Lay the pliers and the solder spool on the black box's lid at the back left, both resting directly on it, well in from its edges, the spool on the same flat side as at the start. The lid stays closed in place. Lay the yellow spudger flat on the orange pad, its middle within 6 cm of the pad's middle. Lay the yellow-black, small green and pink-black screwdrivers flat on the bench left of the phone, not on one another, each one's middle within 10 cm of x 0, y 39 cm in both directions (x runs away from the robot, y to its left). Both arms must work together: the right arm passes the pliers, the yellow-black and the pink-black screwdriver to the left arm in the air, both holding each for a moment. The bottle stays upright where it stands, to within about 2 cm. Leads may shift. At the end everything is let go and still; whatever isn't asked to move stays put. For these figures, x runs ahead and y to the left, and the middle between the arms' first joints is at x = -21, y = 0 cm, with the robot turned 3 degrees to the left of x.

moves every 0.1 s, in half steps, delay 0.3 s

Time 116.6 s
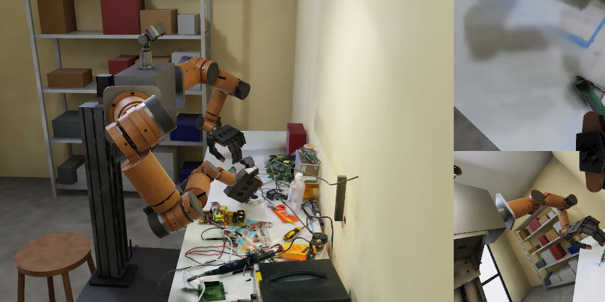C520 R516688710470462587493409458055e468672578 L501723820507600502596494473054e498632885

L526528455495488490500e482554482
L543546422492480485500e464590465
L545550409490474485500e453604452
L538542418493472489500e453592448
L523528446495480494500e466560461
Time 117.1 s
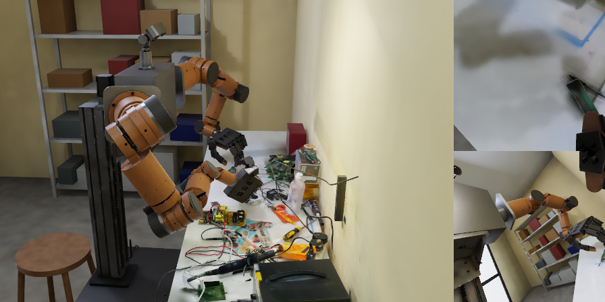C520 R516688710470462587493409458055e468672578 L505727813512599501597489479054e496639883

L508510477498492498500e486524483
L502502496
hold
hold
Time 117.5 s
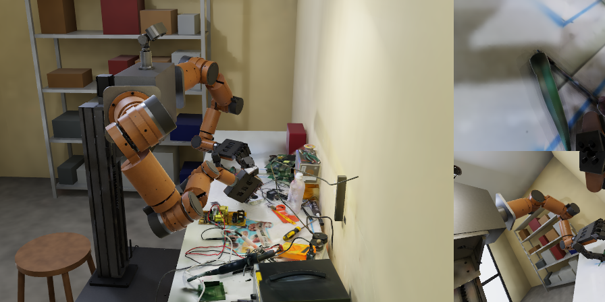C520 R516688710470462587493409458055e468672578 L512735800519598499598481496054e488655874

hold
L506500499e504498500
L518500500e510494501
L522500500e510494501
L512498501e506496501
hold
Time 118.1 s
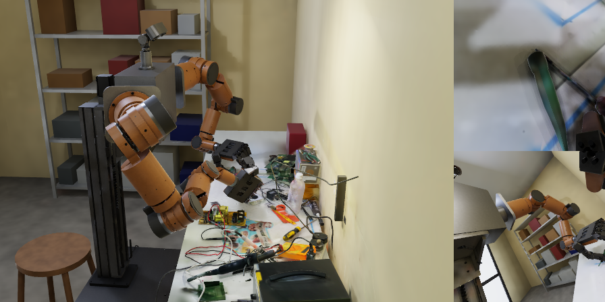C520 R516688710470462587493409458055e468672578 L513735799519598499598481496054e488655874

hold
hold
hold
R502506500496500496500e502500502
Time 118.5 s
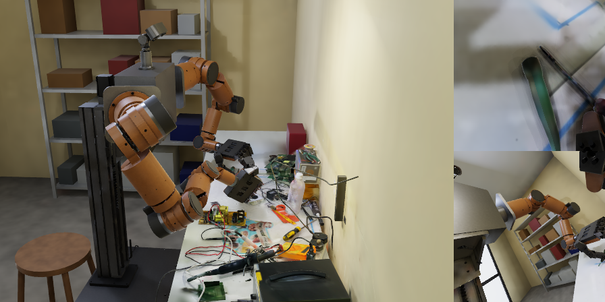C520 R516688710470462587493409458055e468672578 L515735799519598499598481496054e489654874

R504526498483498490500e511494507
R508552495468492479500e523488510
R517574484455490470500e536480515
R531588467442490465500e544474518
R549592447432488458500e548470521
R571584425423490455500e548464523
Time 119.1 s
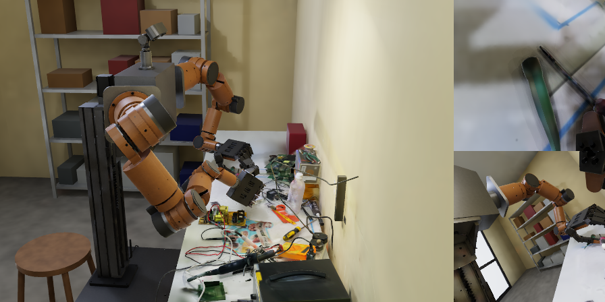C520 R517697708463483591483405475055e472670580 L515735799519598499598481496054e489654874

R591570401419494456500e551460525
R603546384419498456500e548458523
R610518371422502457500e544458522
R608490369426506461500e540460518
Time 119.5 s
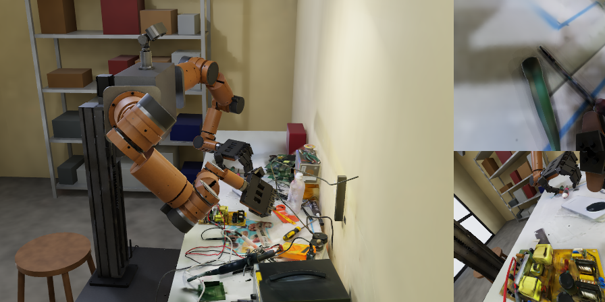C520 R529716694460544580454415524055e481663585 L515735799519598499598481496054e489654874

R599468376434508466500e534462515
R580458396447508473500e527468511
R559460422462508480500e519476508
R534474455479506488500e511486507
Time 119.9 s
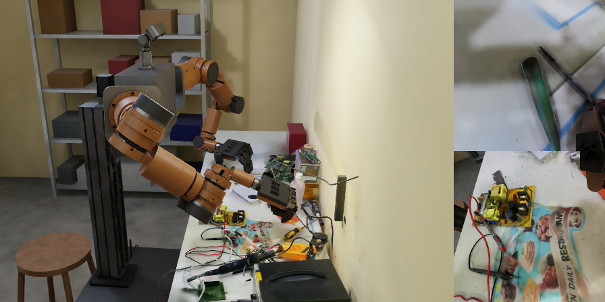C520 R552719666482590539435459564055e490655589 L515735799519598499598481496054e489654874

R511490485494502497500e504494504
hold
hold
hold
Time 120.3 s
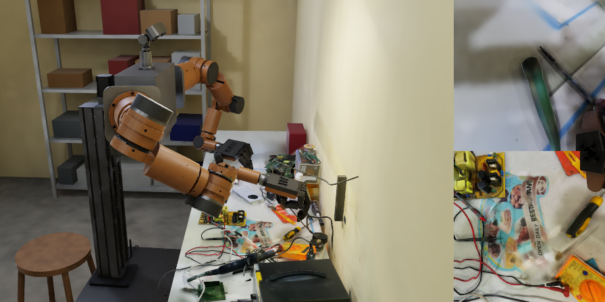C520 R562712652496598517435484574055e494650591 L515735799519598499598481496054e489654874

hold
R500514496496502500500e495504507
R495546486490502499500e484514520
R486580475483500496500e471524529
R485594467477498492500e459532538
R487586469477498488500e448536543
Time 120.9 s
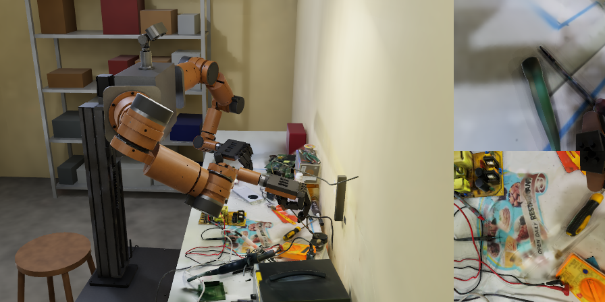C520 R563715651496599515435486575055e493651592 L515735799519598499598481496054e489654874

R492564477480496484500e444536544
R495538488484492481500e447532537
R498518498490492485500e457524528
R498506504495496490500e472514519
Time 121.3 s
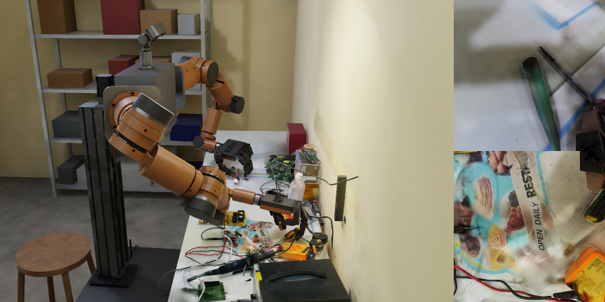C520 R560733644503600500435502576055e484657600 L515735799519598499598481496054e489654874

Re487506511
hold
hold
hold
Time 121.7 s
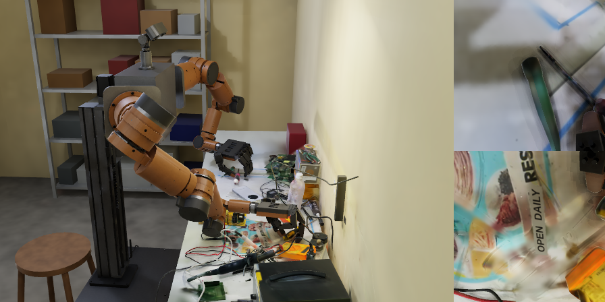C520 R560736644513599494433513573055e477662605 L515735799519598499598481496054e489654874

hold
R500502500500500500469
R500500500500500500469
hold
hold
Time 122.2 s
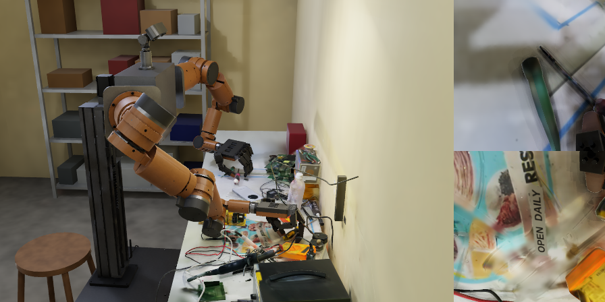C520 R560736644513599494432514573042e476662605 L515735799519598499598481496054e489654874

hold
hold
hold
hold
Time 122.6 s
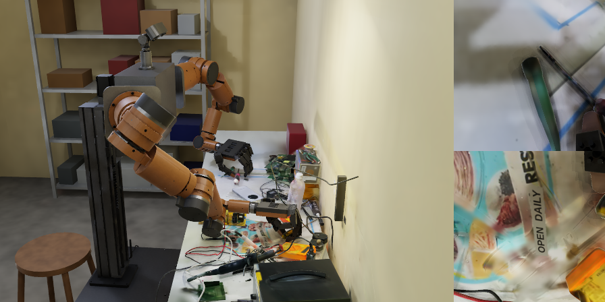C520 R560736644513599494432513573025e476662605 L515735799519598499598481496054e489654874

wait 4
R498498498e502500496
R490492499506500495500e505502489
R482482498511500489500e508502481
R474470497515498485500e511504473
R466456499520498482500e513504465
R462440500526498479500e512504461
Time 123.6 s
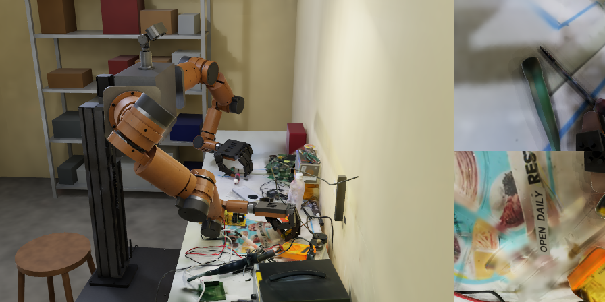C520 R558735644516599497433513573024e477662603 L515735799519598499598481496054e489654874

R462426498530498477500e514502458
R463416494532500477500e512502461
R465412491532500479500e510500463
R471418487530502481500e509500467
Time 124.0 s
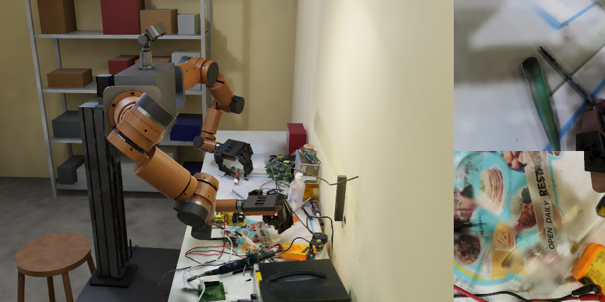C520 R551723644531594514433511574024e480663596 L515735799519598499598481496054e489654874

R479434486525502486500e506500475
R487462491515500492500e504500483
R496486496506500497500e501500494
hold
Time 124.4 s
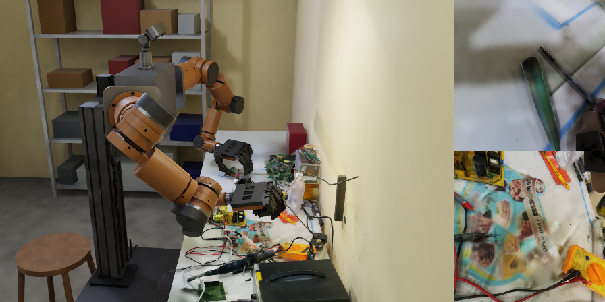C520 R544705642545582535435504576024e482663589 L515735799519598499598481496054e489654874

hold
hold
hold
R498504504500498502500e500500500
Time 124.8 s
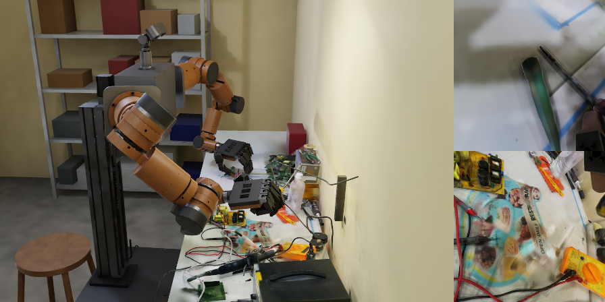C520 R543701641547579539435502576024e482663587 L515735799519598499598481496054e489654874

R498516518501494508500e500500496
R495528537502486516500e499500492
R489536555502478522500e501500486
R480538568502474526500e502500482
R472534581505468528500e502500480
R462526590505464528500e502500476
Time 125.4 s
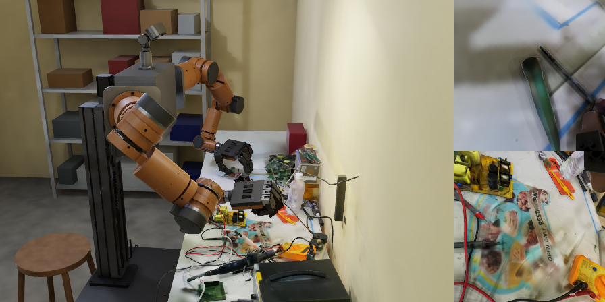C520 R542706648537583543429495570024e482663585 L515735799519598499598481496054e489654874

R453516591504462524500e500500476
R445502592504458520500e502500476
R442490584504458516500e502498476
R445480574503462512500e500500478
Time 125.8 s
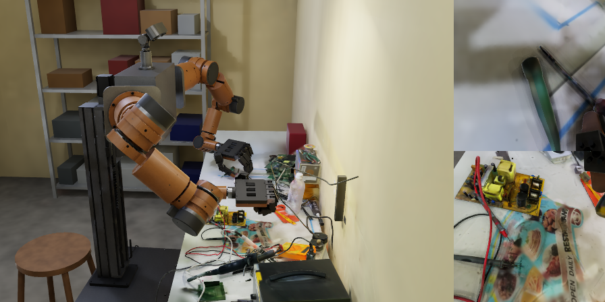C520 R535713666507586550416478550024e483663581 L515735799519598499598481496054e489654874

R448476561503466508500e498500480
R454474549502470504500e500500484
R465478534502478502500e501500488
R482486518502488502500e499500492
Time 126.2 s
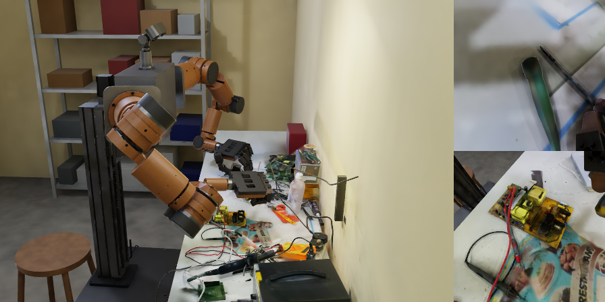C520 R522710684482585550408467522024e483663576 L515735799519598499598481496054e489654874

R494496505e500500498
hold
hold
hold
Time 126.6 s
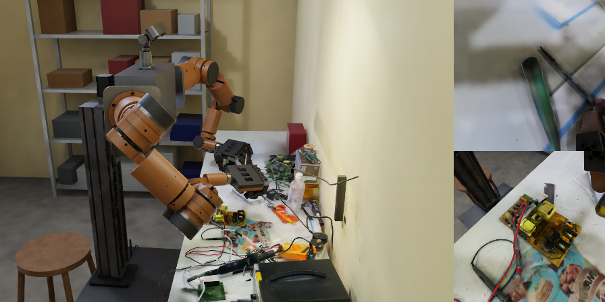C520 R516707690474584548406466508024e483663574 L515735799519598499598481496054e489654874

hold
L489482467496510498500e509500493
L455426390487530491500e532500477
L419358327478548480500e556498460
L397312325469556473500e568492451
L399312369469550473500e564486456
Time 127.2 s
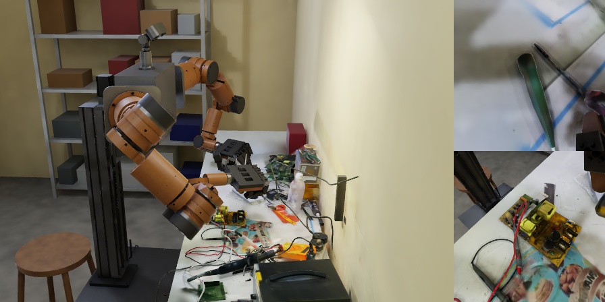C520 R516707690474584548406466508024e483663574 L512730793521598496597479490054e492654872

L431372428480532482500e543488470
L473450474491514493500e519494488
L495490494
hold
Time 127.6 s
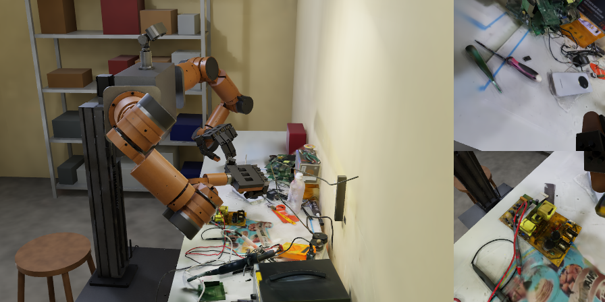C520 R516707690474584548406466508024e483663574 L493695762532589468583457463054e503653864

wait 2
L506504477501498494500e497512486
L526512417504494482500e489540453
L550508351505490471500e483562411
L564490309507486469500e478568378
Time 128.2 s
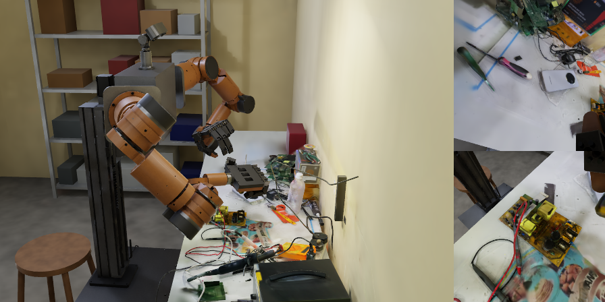C520 R516707690474584548406466508024e483663574 L491692759533588466580454461054e505653861

L564468305507484473500e473558366
L552456334506486479500e475540382
L532464396503492490500e483520423
L510484461e493506471
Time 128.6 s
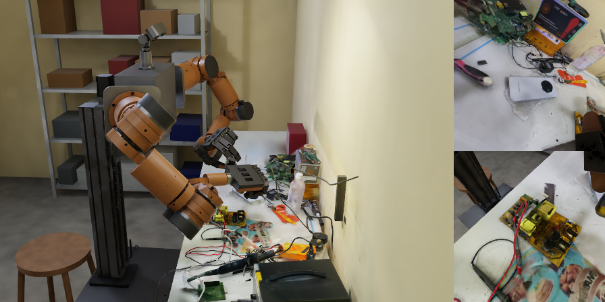C520 R516707690474584548406466508024e483663574 L502692727554580475572441464054e501664844

L501496492
hold
hold
hold
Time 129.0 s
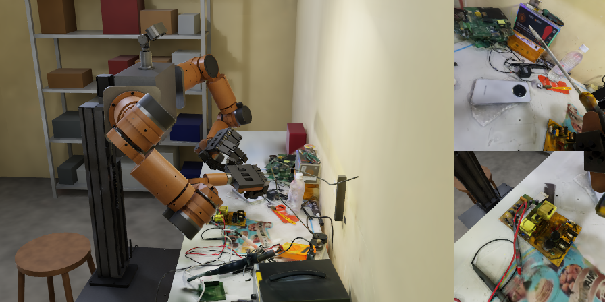C520 R516707690474584548406466508024e483663574 L508687709561577480569436466054e498668829

L512516495502498498500e499502492
L541548484504494496500e496502476
L562566480506490495500e495504466
L551552487506492495500e495502472
L522522494e499500488
L504504498
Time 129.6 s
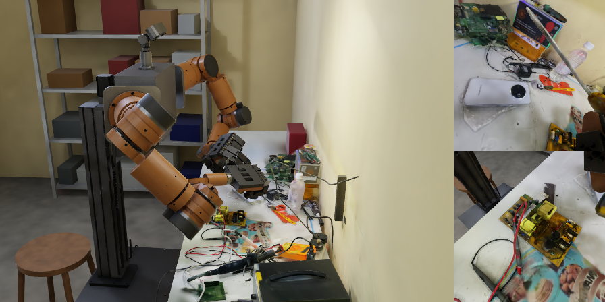C520 R516707690474584548406466508024e483663574 L514694707562576483569436467054e497669826

hold
hold
hold
L500500500500500500464
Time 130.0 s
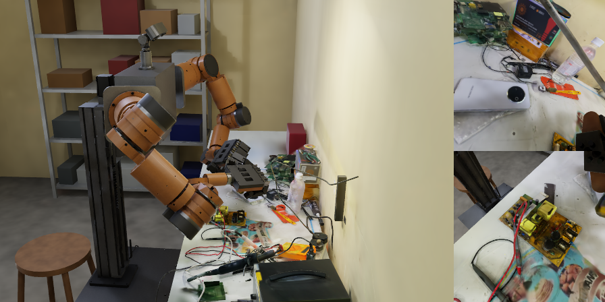C520 R516707690474584548406466508024e483663574 L518698705564576486569435468054e497669823

L500500500500500500464
hold
hold
hold
hold
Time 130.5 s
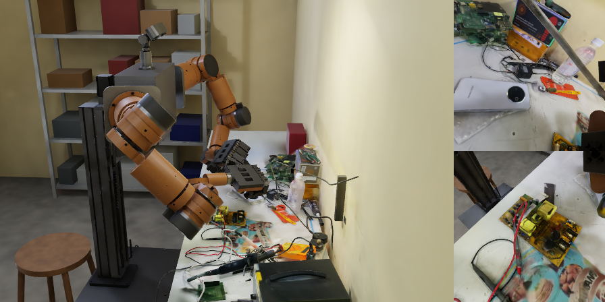C520 R516707690474584548406466508024e483663574 L518698705564576486569435468019e497669823

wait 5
R500500500500500500531
R498500500500500500531
R500500500500500500511
hold
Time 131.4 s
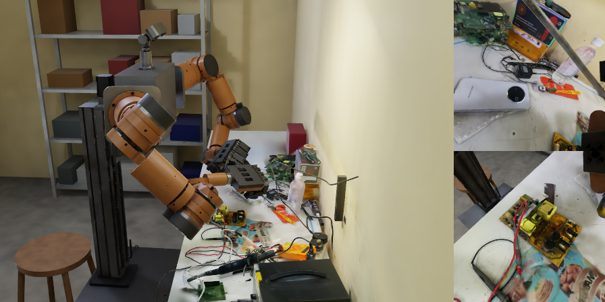C520 R516707690474584548406466508034e483663574 L518698705564576486569435468019e497669823

hold
hold
hold
hold
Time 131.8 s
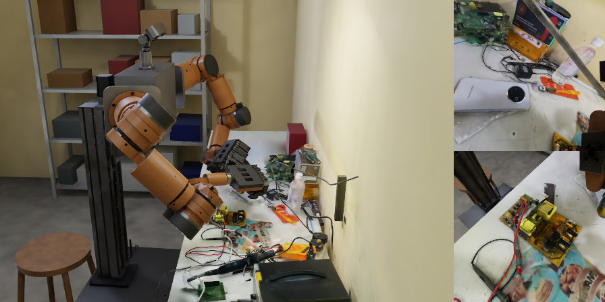C520 R516707690474584548406466508055e483663574 L518698705564576486569435468019e497669823

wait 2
L505492508496498504500e505498506
L515468529483494514500e514492521
L530446557470488527500e526484538
L540438583465484536500e535476551
L546440598464480540500e540470556
L549452608468478541500e538466557
L544468604474478541500e533466553
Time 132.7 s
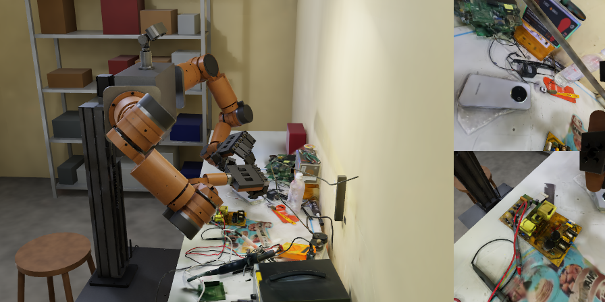C520 R516707690474584548406466508055e483663574 L523690714553582477580443483019e501667829

L535482587483480532500e524472542
L521492552492488519500e514482525
L508498519497496506500e505492510
L502500504
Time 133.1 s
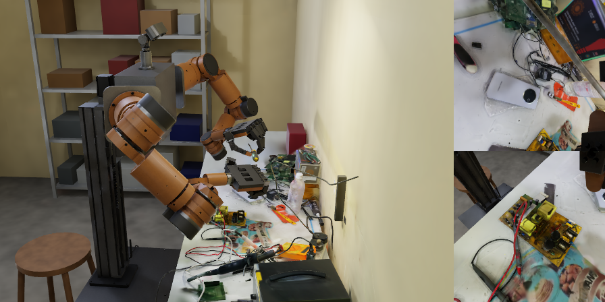C520 R516707690474584548406466508055e483663574 L532681736532588464595469508019e508660839

hold
hold
hold
L489524507502500504500e494504501
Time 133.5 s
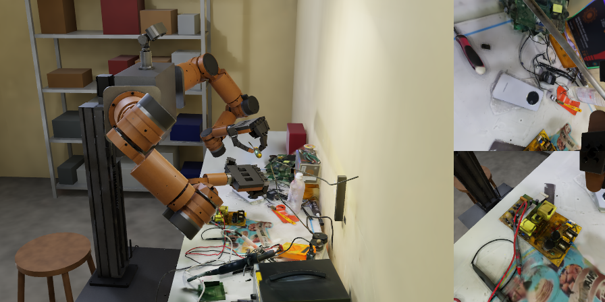C520 R516707690474584548406466508055e483663574 L534680741529588463596474512019e509659842

L458584524508500515500e480518500
L416650548514500525500e460532500
L379684574521500528500e445542497
L356680592521502528500e436544498
L351652597516504525500e432542501
L364614589514506517500e436536498
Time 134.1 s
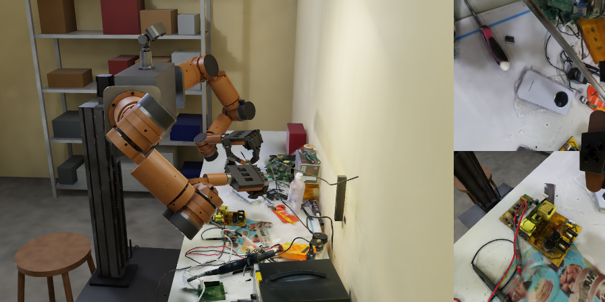C520 R516707690474584548406466508055e483663574 L522703749517594470598486511019e503663842

L392572569509506509500e447526497
L433536539502504504500e466516499
L473512513e486506499
L496504502
